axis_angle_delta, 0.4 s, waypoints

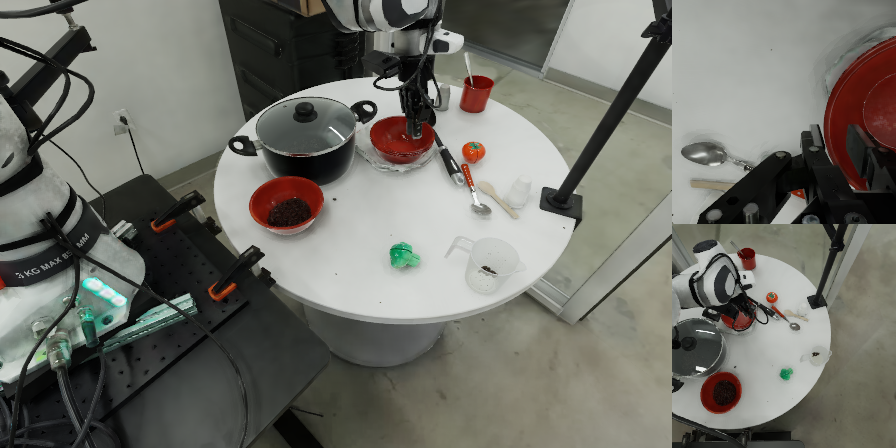R 670 -108 120, -13 -20 -97, 50 83 -24, 25. Camera 61 -467 594, 45 47 -75, 69 -72 -4

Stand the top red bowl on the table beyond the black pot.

position: 0.7 -0.2 -0.5; rotation: 0.69 -0.22 0.69 1.1; gripper: 2.4
